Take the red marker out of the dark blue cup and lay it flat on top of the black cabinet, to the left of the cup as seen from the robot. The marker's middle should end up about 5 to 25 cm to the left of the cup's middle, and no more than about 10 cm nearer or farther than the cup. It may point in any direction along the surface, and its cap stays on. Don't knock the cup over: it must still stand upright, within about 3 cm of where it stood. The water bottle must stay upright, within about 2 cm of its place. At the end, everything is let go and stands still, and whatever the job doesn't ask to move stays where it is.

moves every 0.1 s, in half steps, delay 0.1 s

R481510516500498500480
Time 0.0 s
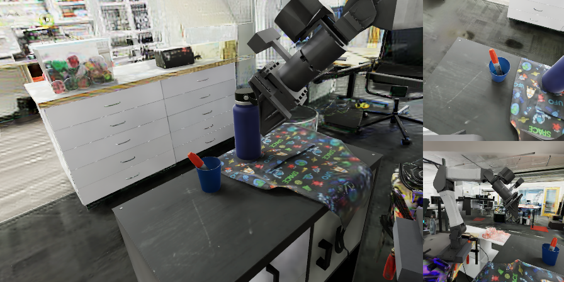C526 R524557377438570536550500587074

R461522531501496502480
R441534545503490503491
R429548557503486503509
R432548553503484503500
R430544552506478508500
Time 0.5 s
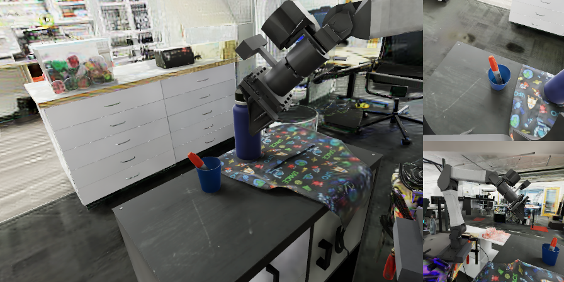C526 R517561383436569535547499588054

R425540552508472512500
R427540551510470513500
R424546551510466513500
R421548548510464513500
R431542541510466511500
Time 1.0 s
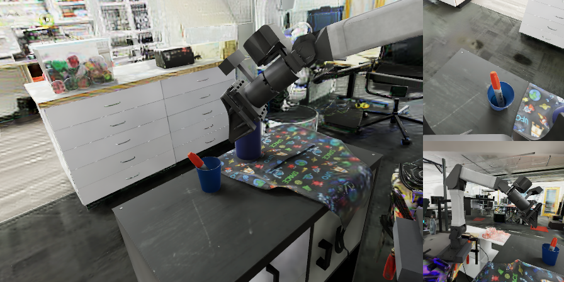C526 R504569393427563527532497595054

R434538539510466513500
R443532533510466513500
R448530531510470513500
R460530523507476510500
R466532516505480506500
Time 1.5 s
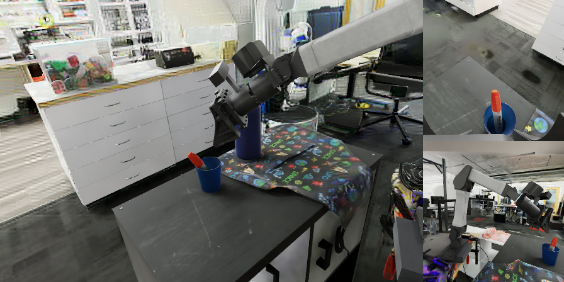C526 R495573399419556518517493598054

R469530514502484504500
R474532514501486502500
R478534515500488500500
R484538514500490500500
R484538514499492498500
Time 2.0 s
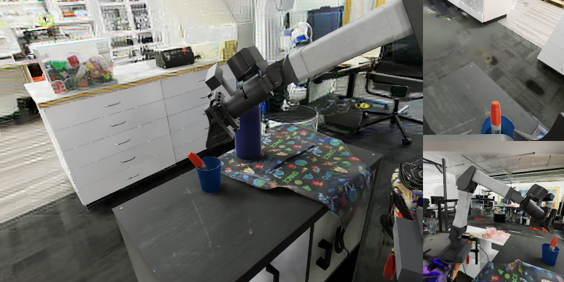C526 R490575401416552512509490599054

R486540513499492498500
R488538512499494498500
R493534510
R497532508
R499532507
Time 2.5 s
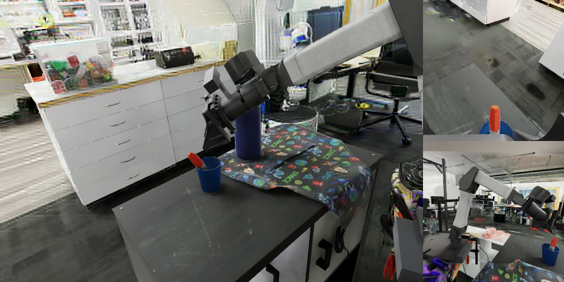C526 R487576402414551510505489599054

R499532507496498495500
R501534506496498495500
R501530506496498495500
R502520504
R502508499
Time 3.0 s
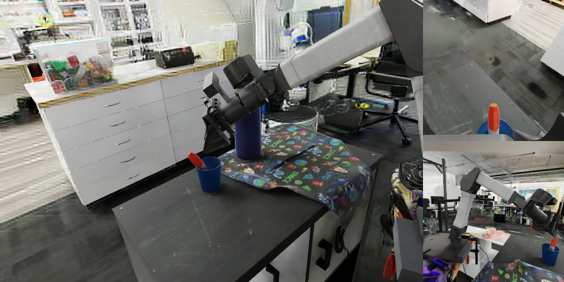C526 R487579403415552509505490599054

hold
hold
hold
R487510501500500515500
R476520505501498530500
R469536504501496539500
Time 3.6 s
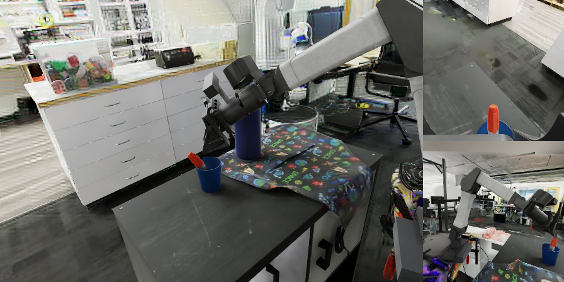C526 R486579403413548509504488599054

R470550501497496537500
R470542501495498533500
R471522500497498528500
R476506500499500522500
R481504498499500516500
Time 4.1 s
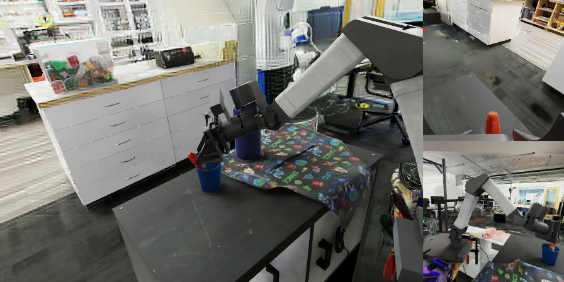C526 R479587405405530507503488599054

R487514495496500511500
R493524490493500503500
R494532487491500500500
R492530488491500500500
R492528488493500499500
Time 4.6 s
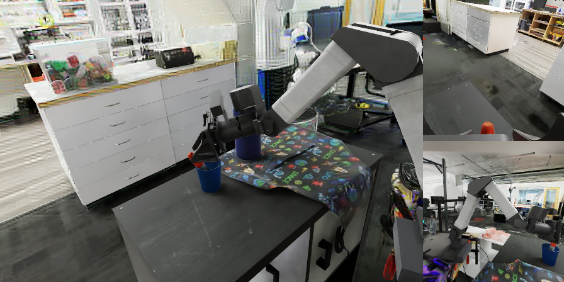C526 R477587406403525507504486599054

R495524489493500499500
R495516489493500499500
R498510490493502499500
R498510490493502499500
R498510490493502499500
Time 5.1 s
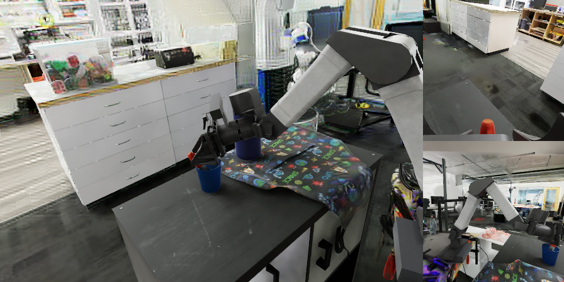C526 R477589406404525507504487599054

R498510492493502499500
R498510492
R499510494
R499510494
R500508496
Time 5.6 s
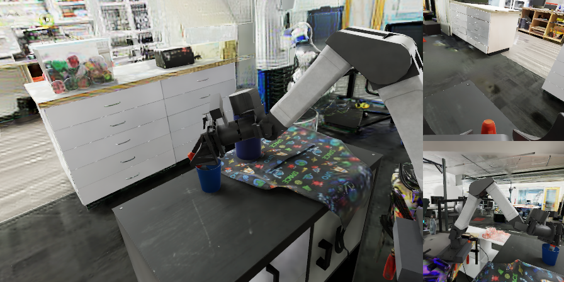C526 R477589406403525507505490599054

R501506497
R502504499
R503504501
R503504501
R503504501
R503504501
R503504501
R503504501
R502504499
R502504499
hold
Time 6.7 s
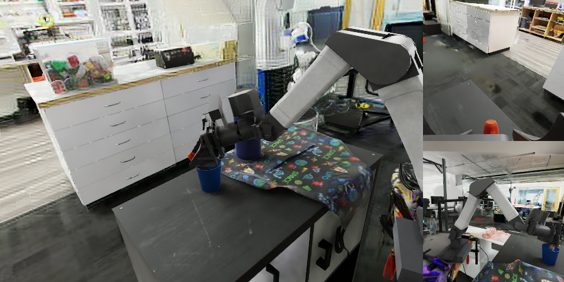C526 R476590405404526507505491599054

hold
hold
hold
R500500500502500499460
R500500500502500499460
R500500500502500499460
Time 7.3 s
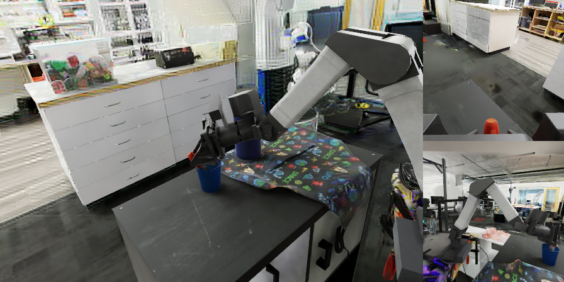C526 R477590405404526507505491599030

R500500500500498500481
R500500500500498500483
R500500500500498500483
R500500500500500500483
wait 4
R497482499
R495466498
R488438497501500497490
R480410496499500494490
R473388488499500478490
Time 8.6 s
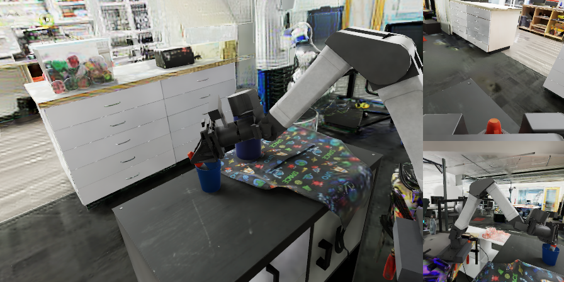C526 R476590405404528507504492600018

R468368484499500470490
R474382472501500460490
R489414463497500451490
R510472449492502440490
R522522443489504433490
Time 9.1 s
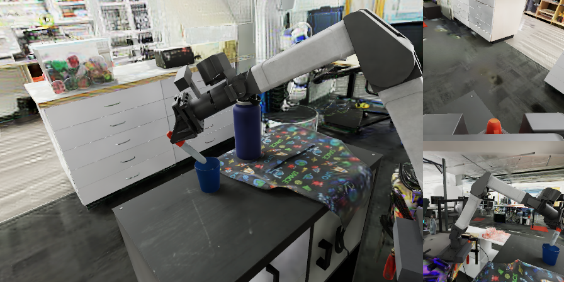C526 R465568402410543505501489599018

R530580436485506425490
R538616430483506420490
R543620427484506422490
R543600432488504431490
R543564449493506446490
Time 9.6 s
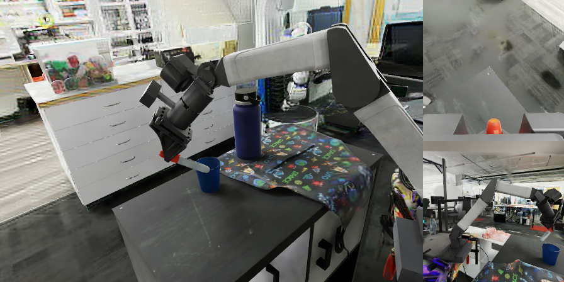C526 R463582390431572501497496600018

R539552456496506453490
R533550458496506458490
R529552458497506460490
R527564454495506465490
R530564455495508469490
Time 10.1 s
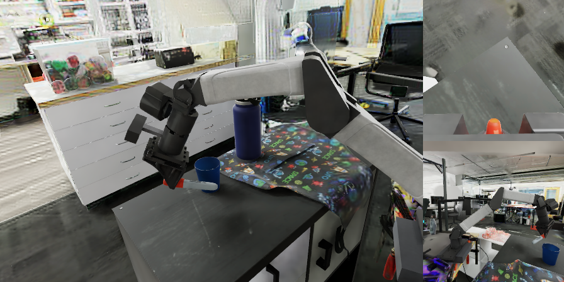C526 R465596381452588499495498600018

R527554463495508476490
R522536477498508481490
R521536484498508486490
R523538487497508488490
R519536489498506490490
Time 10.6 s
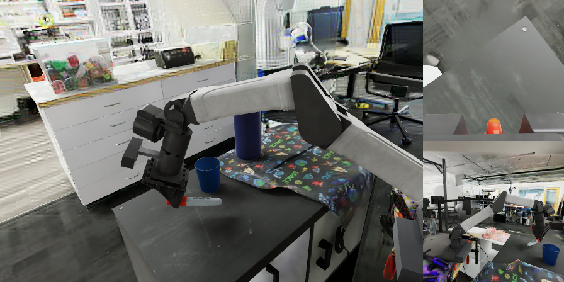C526 R467605376461592498496500600018

R507526490500506496490
R493510494502506504490
R489506494502506504490
R491506495502506504490
R488502499503506505490
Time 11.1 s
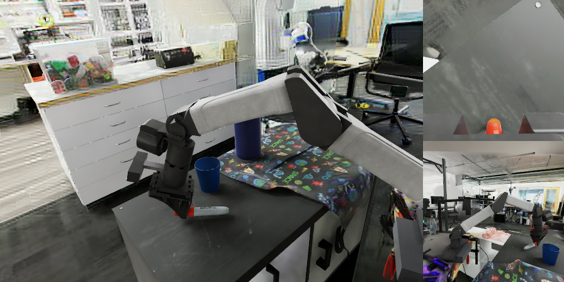C526 R470612374466594498497501600018

R491508500502504504490
R493508499
R491502500500504504490
R493500499500504504490
R495500498
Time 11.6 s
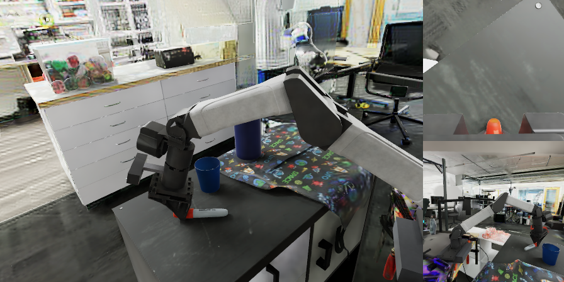C526 R470613374465594498497501600018

R497498497
R497496497
R497496497
R497494497
R497492497
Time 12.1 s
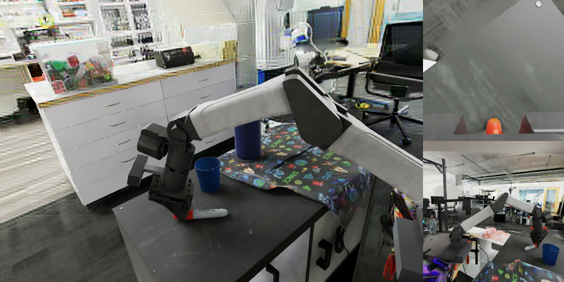C526 R470614374465594498498501600018

R497492497
R497492497501502502529
R497492497501500502529
R497492497501500502527
R500494491498498501507
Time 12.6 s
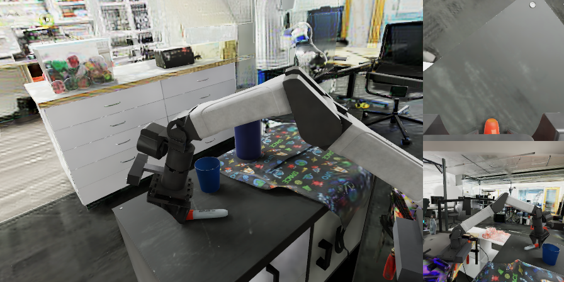C526 R469614375464593501500499600047

R500494491
R501494493
R501494493
R505468491
R509440491
R525404486
R539366489
R545354492
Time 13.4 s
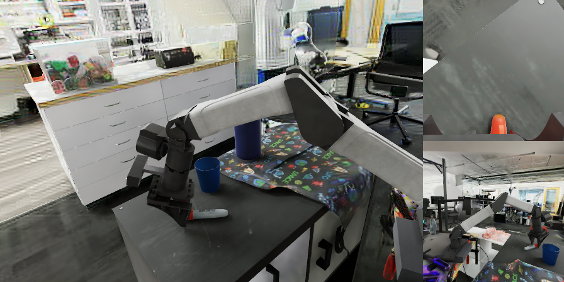C526 R472610372467594498498501600047

R550364494
R543412498
R535462499499502494500
R528496503498502490500
R526506503497502488500
